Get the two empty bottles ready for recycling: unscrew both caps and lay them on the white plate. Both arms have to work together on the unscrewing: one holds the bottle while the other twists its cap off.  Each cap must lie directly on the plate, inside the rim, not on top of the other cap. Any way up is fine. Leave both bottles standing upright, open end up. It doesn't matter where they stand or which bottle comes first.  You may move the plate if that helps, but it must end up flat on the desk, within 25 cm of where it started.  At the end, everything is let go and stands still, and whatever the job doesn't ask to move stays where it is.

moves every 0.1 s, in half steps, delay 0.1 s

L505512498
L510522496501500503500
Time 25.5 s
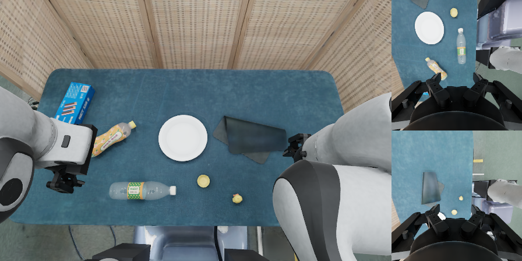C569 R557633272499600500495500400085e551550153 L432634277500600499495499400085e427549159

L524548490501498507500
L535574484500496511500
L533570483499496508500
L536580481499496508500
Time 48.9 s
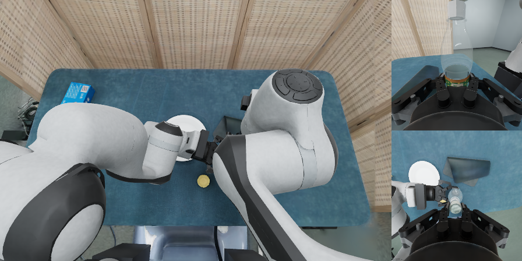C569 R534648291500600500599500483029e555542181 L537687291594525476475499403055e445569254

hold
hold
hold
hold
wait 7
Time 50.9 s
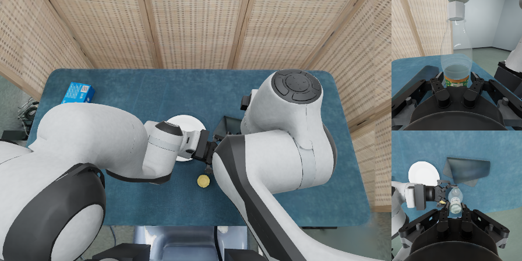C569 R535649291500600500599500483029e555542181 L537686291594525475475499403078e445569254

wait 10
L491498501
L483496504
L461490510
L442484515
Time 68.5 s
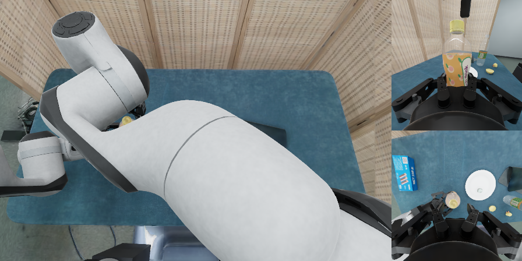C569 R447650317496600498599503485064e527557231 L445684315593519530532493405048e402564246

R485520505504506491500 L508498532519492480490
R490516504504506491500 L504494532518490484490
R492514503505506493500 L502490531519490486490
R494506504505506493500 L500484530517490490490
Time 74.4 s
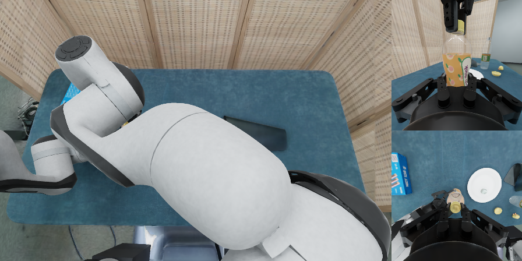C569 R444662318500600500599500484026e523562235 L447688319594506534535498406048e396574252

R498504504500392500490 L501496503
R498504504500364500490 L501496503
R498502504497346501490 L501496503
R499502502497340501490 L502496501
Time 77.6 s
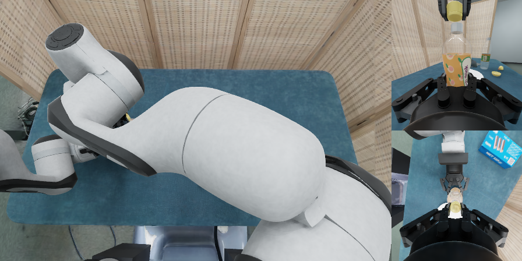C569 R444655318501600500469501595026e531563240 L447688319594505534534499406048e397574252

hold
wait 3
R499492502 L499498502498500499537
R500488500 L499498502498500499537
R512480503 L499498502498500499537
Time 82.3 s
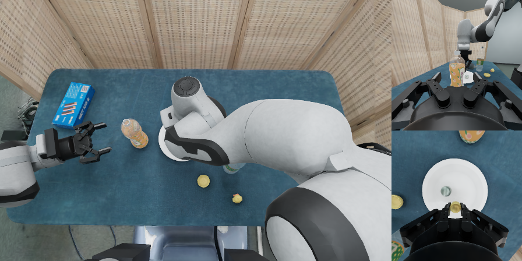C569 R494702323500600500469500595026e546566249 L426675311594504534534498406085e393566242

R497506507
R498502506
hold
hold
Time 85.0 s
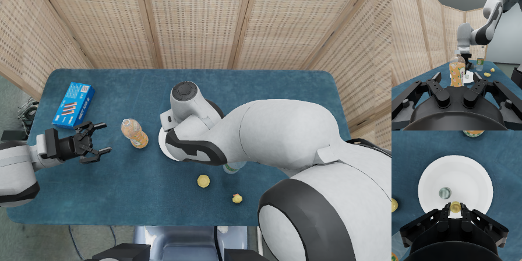C569 R493707323501600499469501595026e545569251 L426675311594505534534499406085e393566242

R494508508501500503518
R494508508501500503518
R495508507501500503511
R495508507
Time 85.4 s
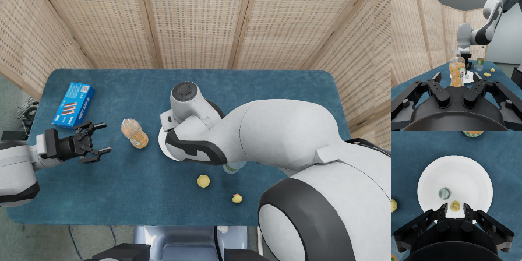C569 R493707323501600499469501595044e545569251 L426675311594505534534499406085e393566242

R498506506
R498502506
R498500504
hold
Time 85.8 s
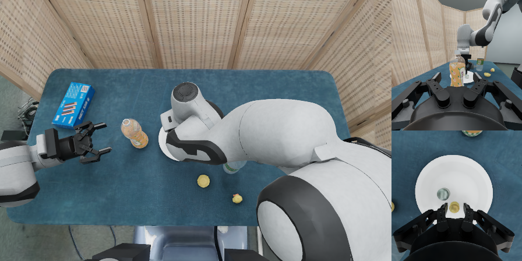C569 R493709324500600500470500595044e545570252 L426675311594505534534499406085e393566242

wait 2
R501490498
R503482499
R503462499
R502444496
R503414493498500499516
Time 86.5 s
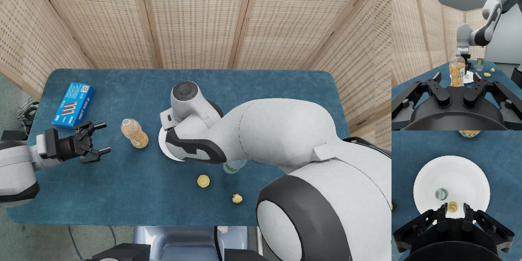C569 R492708325500600501470499595044e545570252 L426675311594505534534499406085e393566242

R505386487496500498516
R510372482496500498531
R511368479496498500520
R513390475496498500524
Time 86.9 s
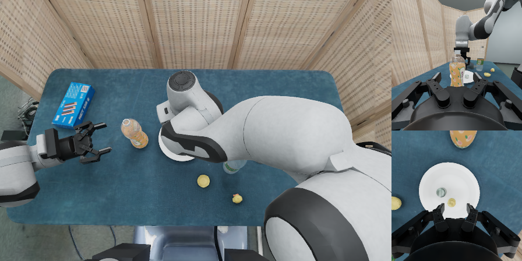C569 R491696327500600502470498595067e546566248 L426675311594505534534499406085e393566242

R514416471496498500512
R514450467493498501508
R513474464493498501500
R511488463493498501500
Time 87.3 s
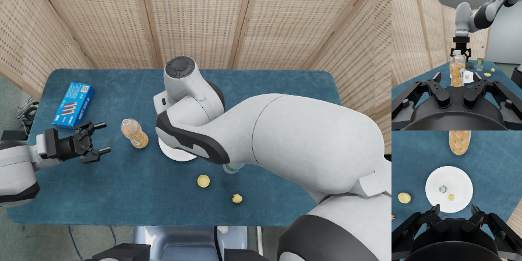C569 R491685328501600503470497596085e547560242 L426675311594504534534499406085e393566242

R510490465493498501500
R509488467493498501500
R508486471493498501500
R509486473495498502500
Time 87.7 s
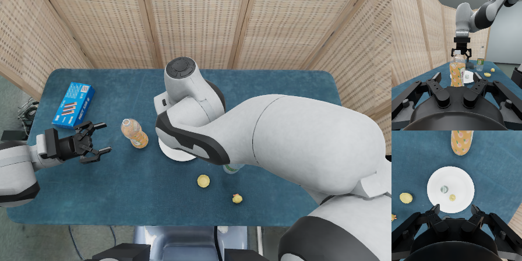C569 R492685327501600501470499595085e547560242 L426675311594504534535499406085e393566242

R508486482
R507490488
R505494493
hold
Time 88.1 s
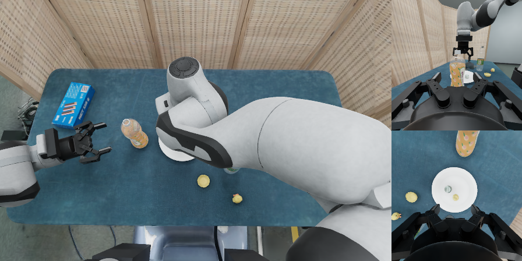C569 R493683324500600500470500595085e548558240 L426675311594504534535499406085e393566242

R497502501
R496504505
R496504505
R496504505
R496504505
R496504505
R496504505
R496504505
R496504505
R496504505
R496504505
R496504505
R496504505
R496504505
R497504503
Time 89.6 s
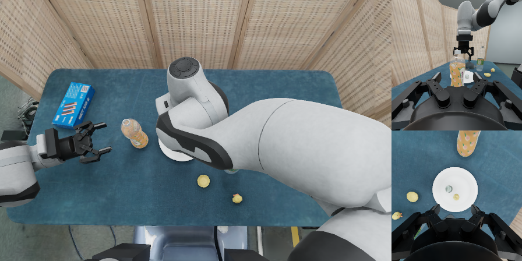C569 R493683324500600500470500595085e548558239 L426675311594504534534499406085e393566242

hold
hold
hold
hold
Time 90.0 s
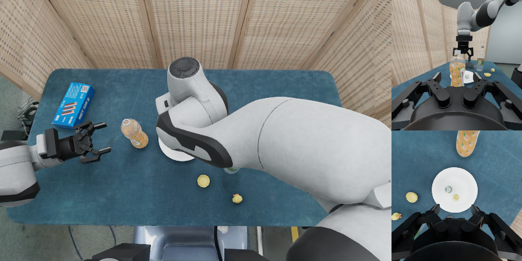C569 R493683324500600499470501595085e548558240 L426675311594504534534499406085e393566242

done
